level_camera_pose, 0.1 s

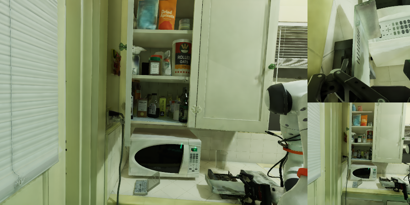R 440 480 768, -72 20 66, 2 -95 30, 88. Camera 553, 0 6 100, 100 -4 0
R610620442428520566502405530088

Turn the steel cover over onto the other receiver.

R611620442428520567502405530084
